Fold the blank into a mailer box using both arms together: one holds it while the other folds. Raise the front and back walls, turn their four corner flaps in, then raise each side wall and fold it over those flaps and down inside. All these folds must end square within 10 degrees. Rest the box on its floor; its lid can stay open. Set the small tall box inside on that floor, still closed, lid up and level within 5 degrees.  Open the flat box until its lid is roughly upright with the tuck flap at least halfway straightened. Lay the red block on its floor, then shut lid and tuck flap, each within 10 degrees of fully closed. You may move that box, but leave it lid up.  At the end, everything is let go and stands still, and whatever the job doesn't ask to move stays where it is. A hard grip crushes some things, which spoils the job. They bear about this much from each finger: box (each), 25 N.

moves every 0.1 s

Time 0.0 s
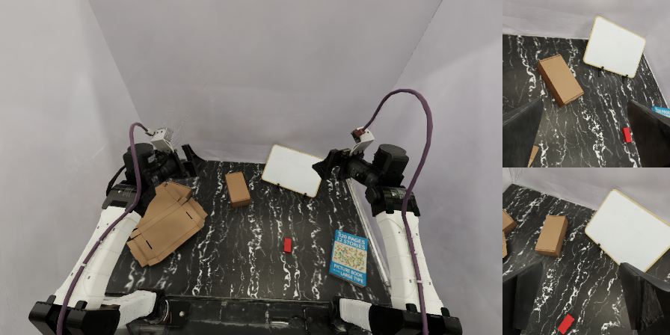C547 R564623370458516589590511541089 L462621373544523587585457469089

L504506499499498502468
L508512499497496503468
L519520495495497505478
L528525491494498506500
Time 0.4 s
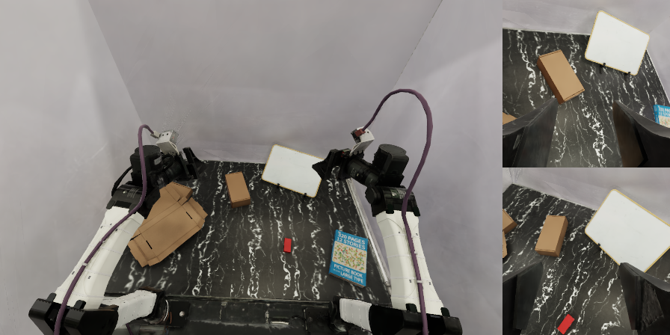C547 R564623370458516589590511541089 L466625372543527586586459470058

L532527490494499506500
L531528490494498507500
L529527491494497507500
L530528492494496507500
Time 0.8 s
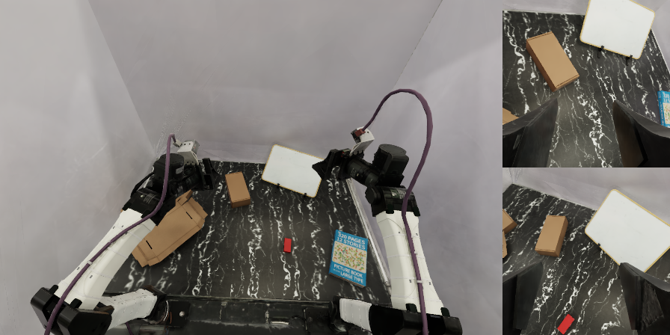C547 R564623370458516589590511541089 L477632368543534583588463469058

L521524496495495505500
L520527496494494505500
L521527496494494506500
L528529493493495506500
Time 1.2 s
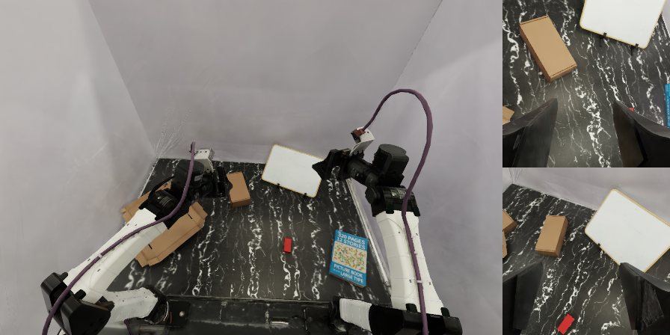C547 R564623370458516589590511541089 L487641365540542581590468472058

L522525495494496505500
L521525495495495505500
L521523495495494506500
L529527492494495506500
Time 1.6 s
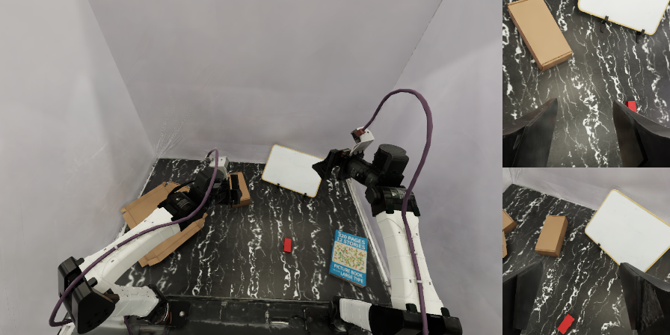C547 R564623370458516589590511541089 L496651362536550579593472475058

L524522493495496505500
L523518494496496505500
L524512495497495504500
L531513494497496504500
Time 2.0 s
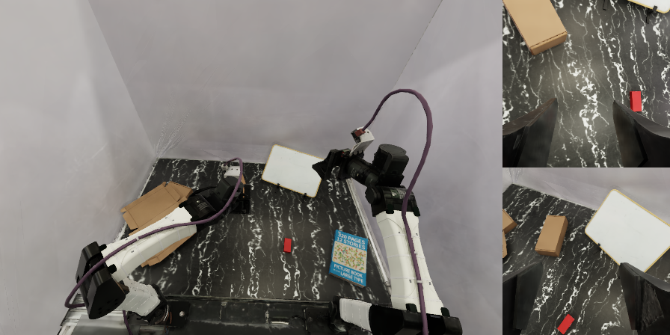C547 R564623370458516589590511541089 L504661359532558575595478477058

L526510495498497503500
L524513494497496504500
L525513494497496504500
L532515493496496505500
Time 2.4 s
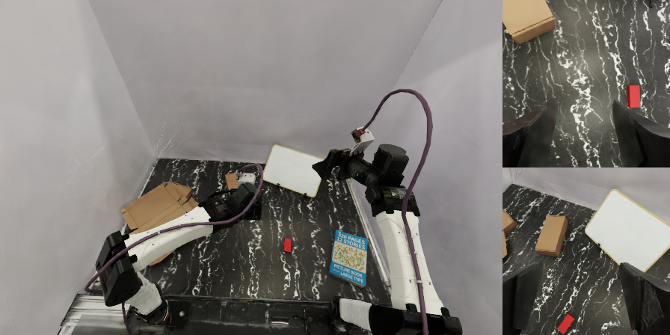C547 R564623370458516589590511541089 L513668356529564571596482478058

L526513494497497504500
L524515493497497505500
L524515493497496505500
L531516492496496506500
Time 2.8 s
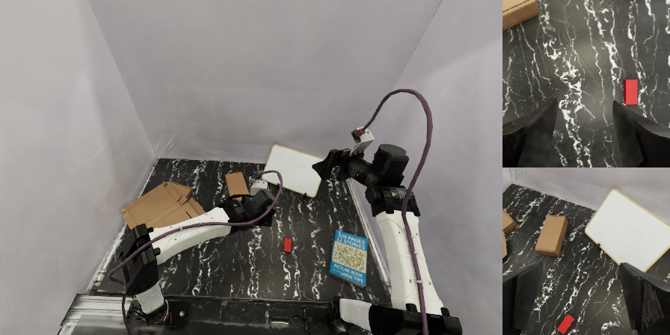C547 R564623370458516589590511541089 L522676354525569568597486479058

L526513493497497505500
L523516491496497506500
L522517491496497507500
L529518491496497507500
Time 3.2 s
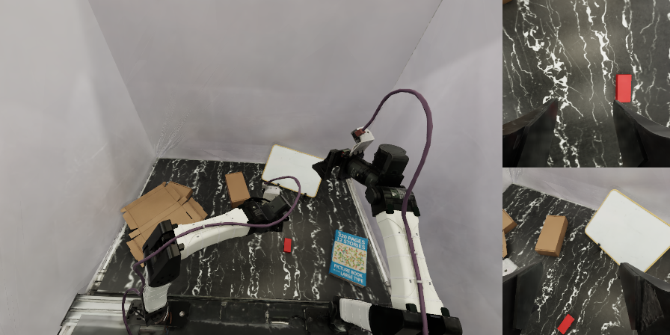C547 R564623370458516589590511541089 L532683351521574563597490479058

L524516491497497506500
L522518490497497507500
L522517491497497507500
L529518492497497507500
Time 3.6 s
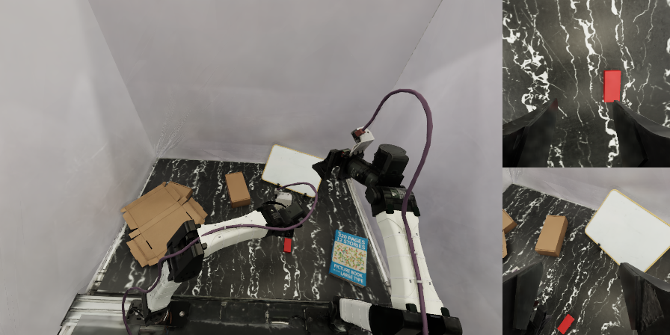C547 R564623370458516589590511541089 L541691348517579560598494480058

L522516491497498507500
L519521490497498507500
L516520492498498506500
L519517495499498504500
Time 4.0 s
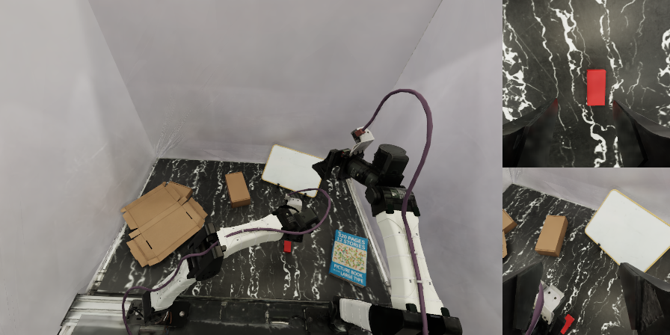C547 R564623370458516589590511541089 L550699347513581556598498480058

L516515495500498503500
L508515494500498504500
L502512494501499503500
L500510496501499503500
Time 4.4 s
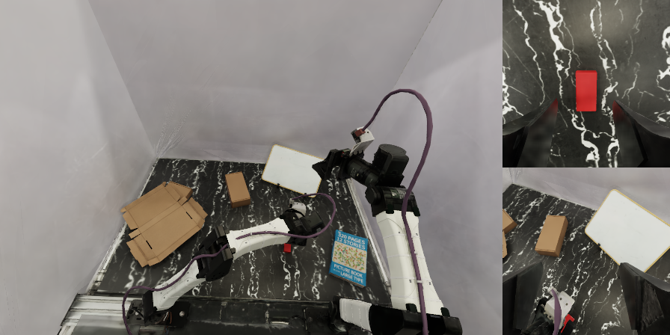C547 R564623370458516589590511541089 L553704346511583555598500481058

L500509497
L501511497
L501513497
L500515496501499503500
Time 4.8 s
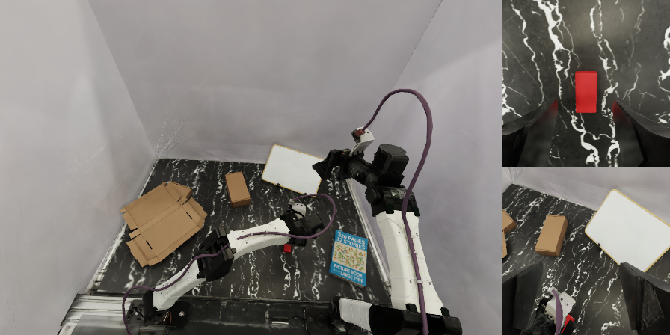C547 R564623370458516589590511541089 L553706346511583555598500481058

L499515496501499503500
L499514496501499503500
L499511497
L500508497
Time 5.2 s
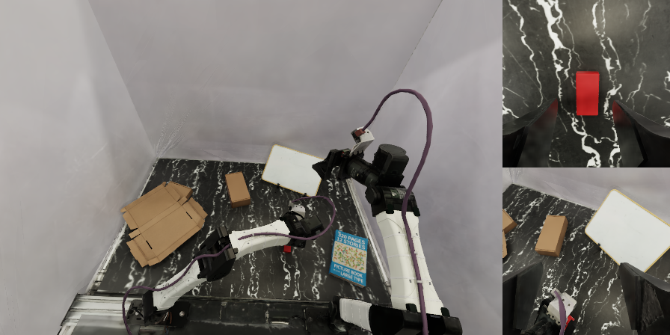C547 R564623370458516589590511541089 L553708345510583554598501481058

L500506497
L500506497
L499506497
L499506497
L499505497
L499503499
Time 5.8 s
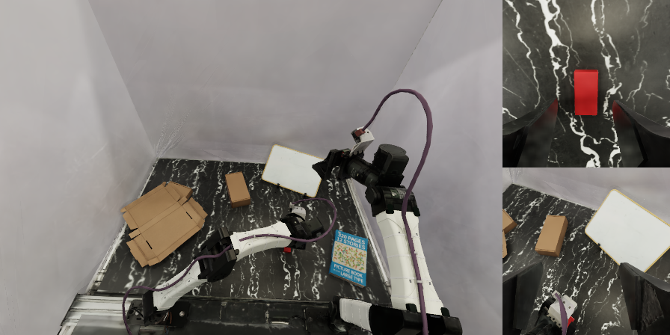C547 R564623370458516589590511541089 L553710344509583555598502481058

hold
L498499502
L498499502
hold
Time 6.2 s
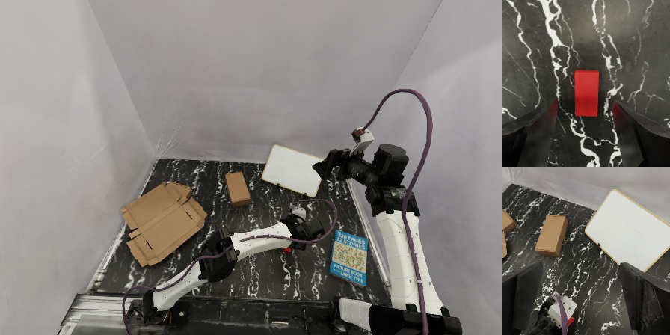C547 R564623370458516589590511541089 L553710344508583556598503481058

hold
hold
L501503500500500499500
L502506499
L503510498
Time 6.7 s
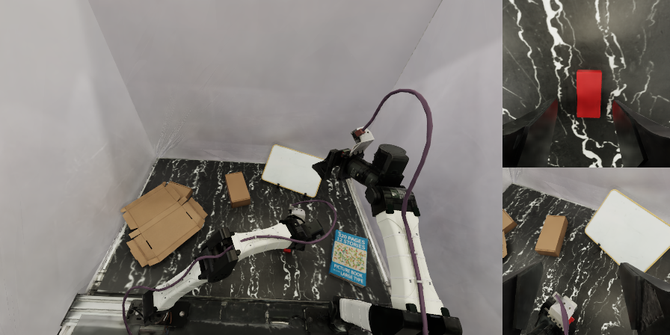C547 R564623370458516589590511541089 L552712344507583556598504482058

L504509499
L505508499
L505508498
L506504498
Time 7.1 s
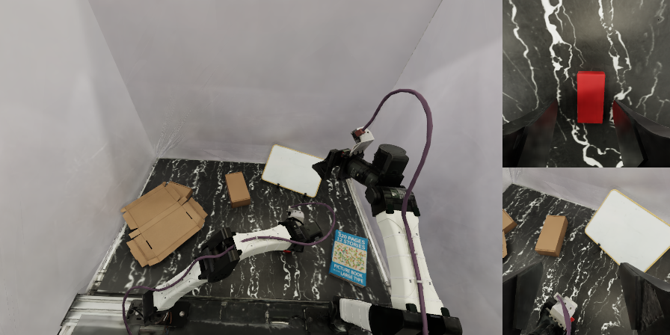C547 R564623370458516589590511541089 L552716344507583555598504482058

L506504498
L505504498
L505505498
L504502498
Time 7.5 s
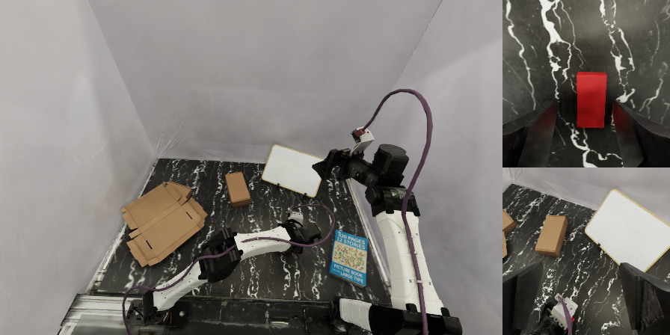C547 R564623370458516589590511541089 L552718344507583555598504482058

L505499499
L505497499
L505496499
L505496499501500499463
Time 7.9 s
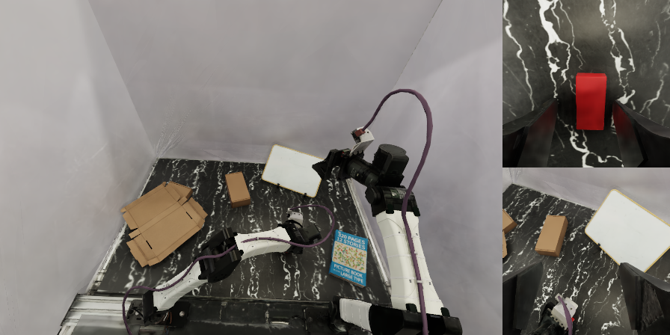C547 R564623370458516589590511541089 L552719344507583555598503482058

L505496499501500499463
L505496499501500499474
L504497499500501499492
L503497500500500499492
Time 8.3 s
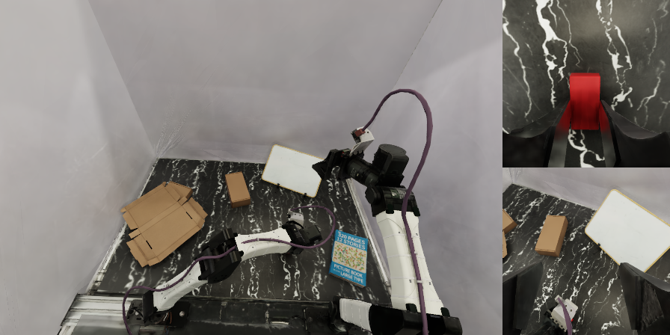C547 R564623370458516589590511541089 L552719343508583556598503482029

L502497502500500499493
L502497501
hold
hold
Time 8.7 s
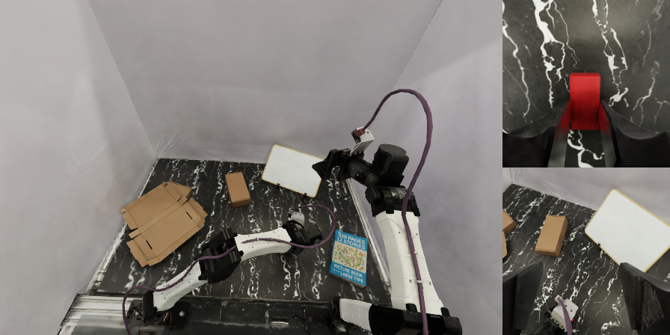C547 R564623370458516589590511541089 L553718343509582556598502482029

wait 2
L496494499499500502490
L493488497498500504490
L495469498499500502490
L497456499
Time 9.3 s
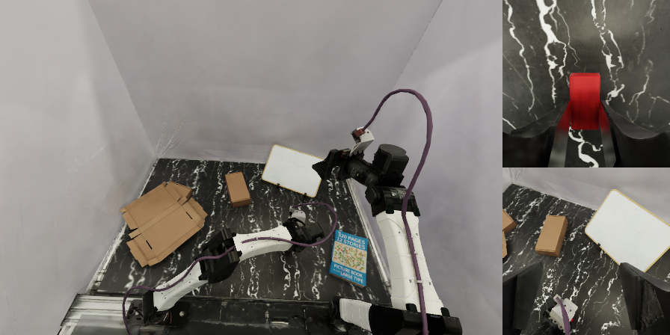C547 R564623370458516589590511541089 L554712343508582556598502482028

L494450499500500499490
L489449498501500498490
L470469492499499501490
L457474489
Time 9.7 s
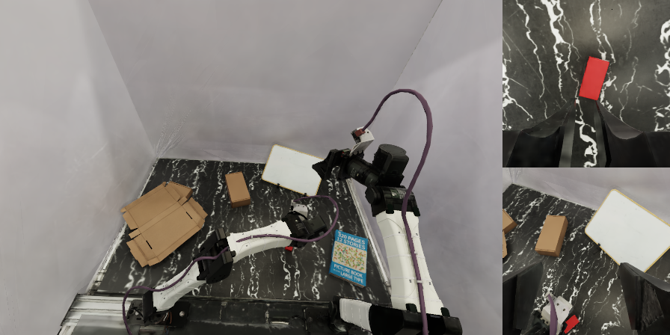C547 R564623370458516589590511541089 L553703343510582557598501482018

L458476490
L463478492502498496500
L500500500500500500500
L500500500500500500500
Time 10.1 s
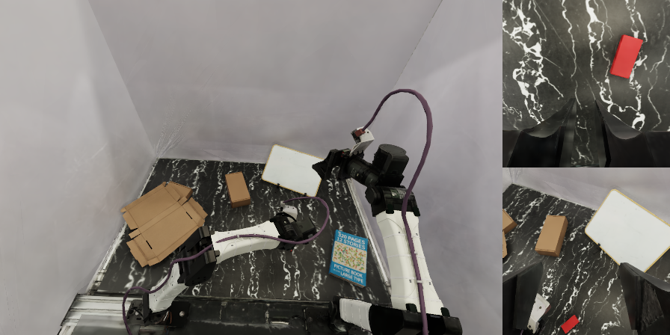C547 R564623370458516589590511541089 L541699338506583555598505482018

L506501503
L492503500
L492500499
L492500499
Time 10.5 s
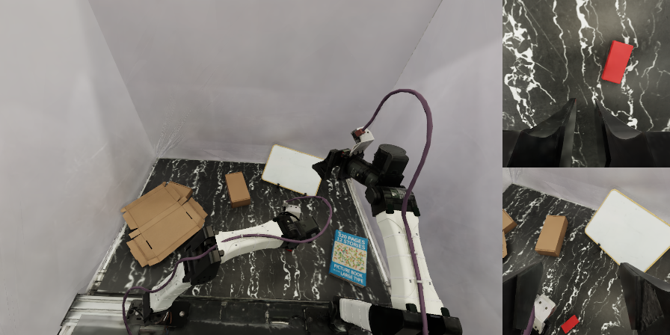C547 R564623370458516589590511541089 L544699340507583556598503482018

L497502502500503501540
L503505503500507501540
L514509508500512500529
L524514513500517498500
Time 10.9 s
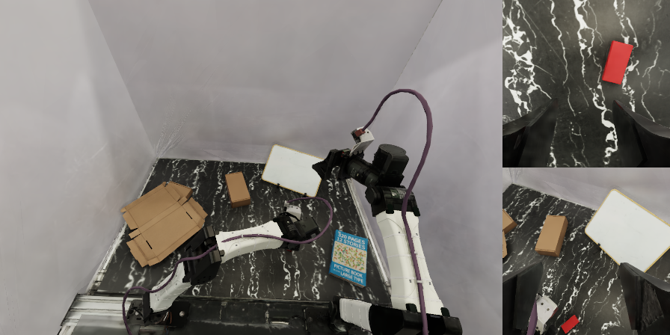C547 R564623370458516589590511541089 L545700340509582556597505477057

L530522515499519498500
L533526516499519497500
L526518514499514497500
L521515511500511496500
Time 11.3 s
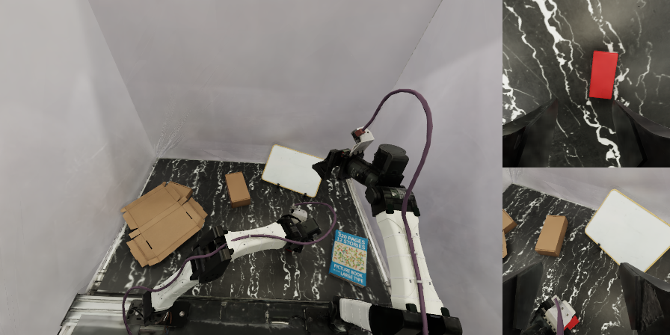C547 R564623370458516589590511541089 L551709341515583553593506464057

L518512509500508496500
L516512508500507496500
L511516506499505497500
L508517504499504498500
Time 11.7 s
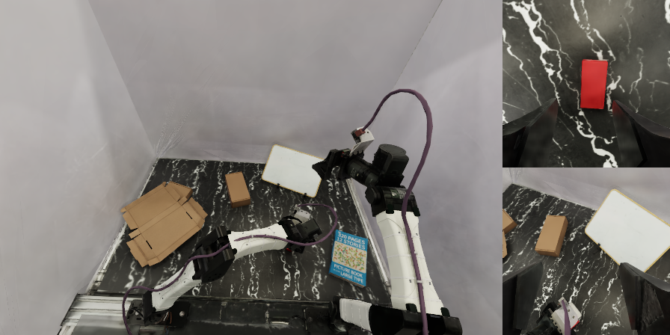C547 R564623370458516589590511541089 L555712342519582553592504461057

L505515504499503498500
L503517503498503499500
L501518502498503500500
L500519501498503500500
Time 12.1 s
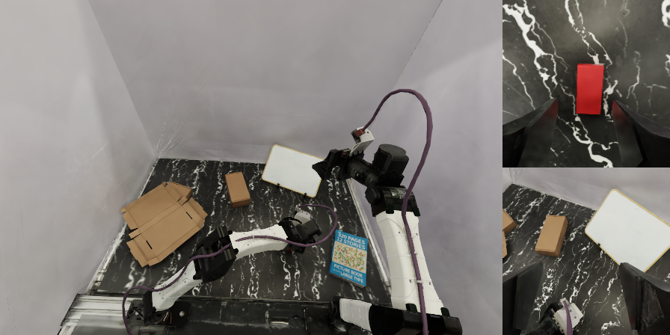C547 R564623370458516589590511541089 L555713343520582554592503460057

L499519501498503500500
L499516501498503500500
L501512502498503500500
L501509502498503500500
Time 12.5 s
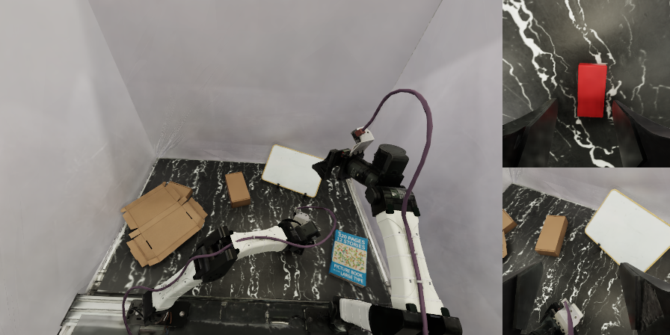C547 R564623370458516589590511541089 L555716342520582553592503460057

L501509502498502500500
L501508502498502500500
L501507502498502499460
L501506502498502499460
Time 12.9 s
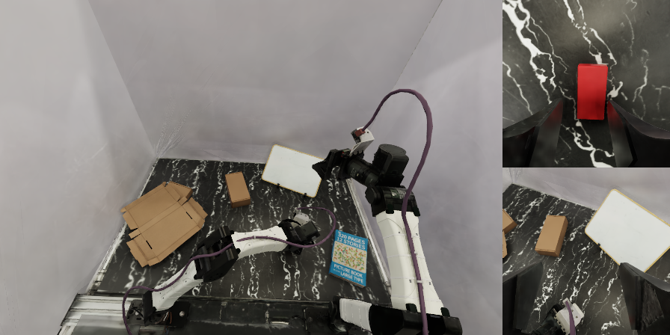C547 R564623370458516589590511541089 L555717342520583552591503460046

L501503502499502499471
L500504500499501500489
L499503499500501501489
L499503498500500501489
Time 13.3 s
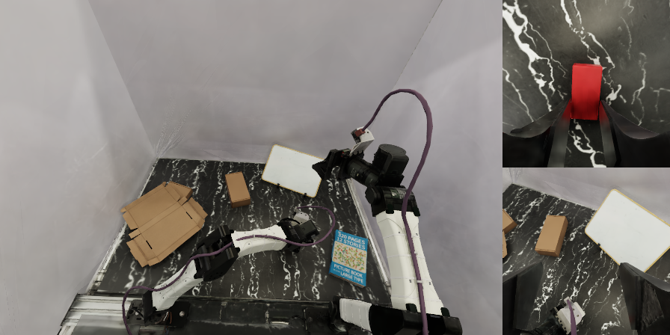C547 R564623370458516589590511541089 L555717343522583552591502458029

L499503498
L498503498
L499503498
L498503499
L498503499
L498503499
L498503499
L498503499
L498503500
L498503500
L498503500
L498503499
L498503499
L495495498499500502490
L491488497498500504490
L493466498499499503490
L496445499500499501490
L491433498501498498490
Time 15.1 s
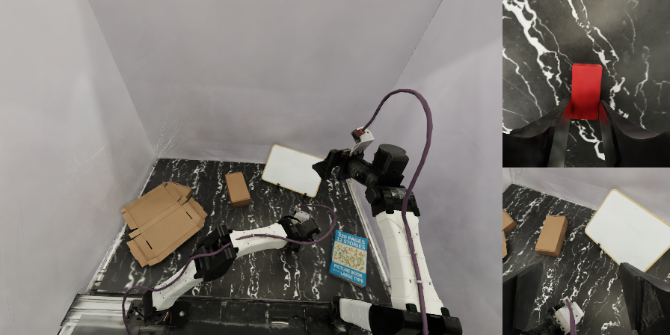C547 R564623370458516589590511541089 L554715342519584550591505458029

L486430499503497495490
L468446493502495496490
L459452490502494496490
L455460490503493495490
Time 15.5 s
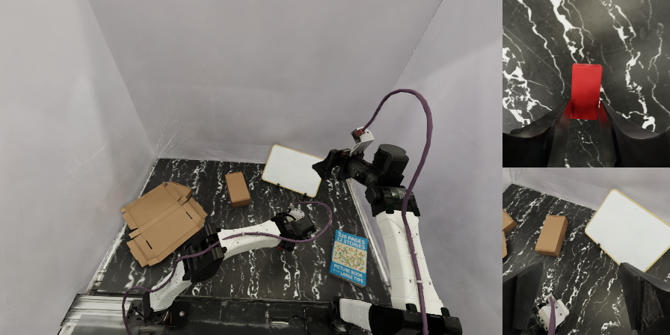C547 R564623370458516589590511541089 L544706339515586549591507459029

L473464498504493493490
L476468501505493491490
L476470501506492491490
L464472498506492492490
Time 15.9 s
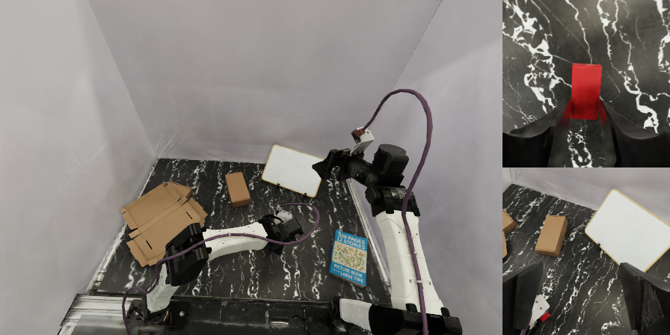C547 R564623370458516589590511541089 L532706335512587548593508463029

L475468501506493492490
L477466503507493491490
L476469503507492491490
L465476498506492493490
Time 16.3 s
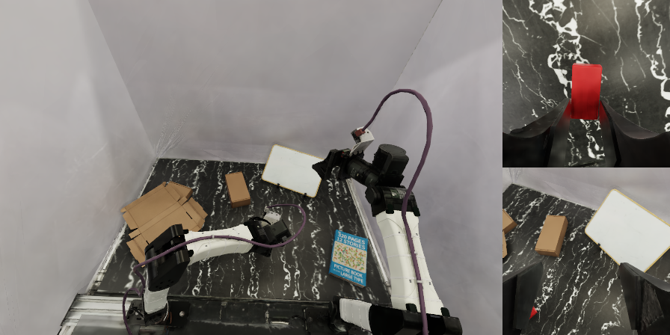C547 R564623370458516589590511541089 L523704334512586549594507466029

L472475501506492493490
L474473502507492493490
L473475501507492493490
L464478497506492494490
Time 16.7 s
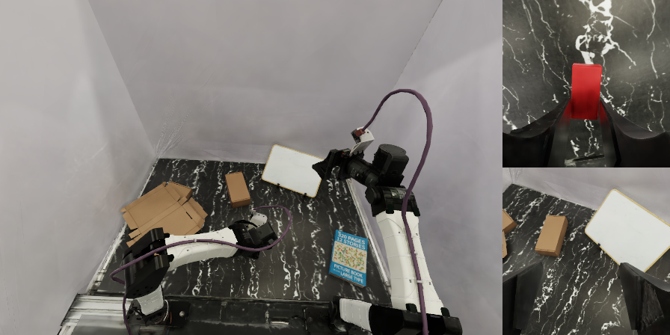C547 R564623370458516589590511541089 L511703331509586550595507471029

L471478500505493494490
L472477501506493494490
L471479500506493495490
L462484496505493496490
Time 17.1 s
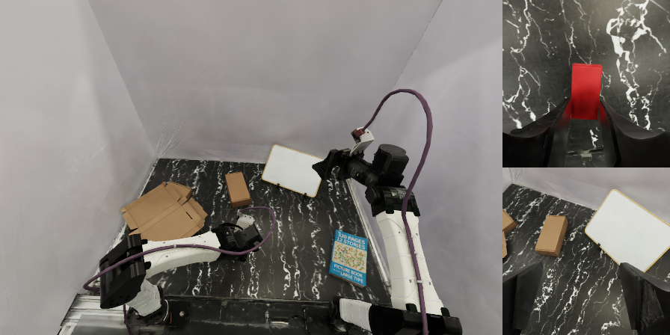C547 R564623370458516589590511541089 L498702328508586551597506475029

L470482499505493496490
L469482499505493496490
L467484497504493497490
L457487493504493498490
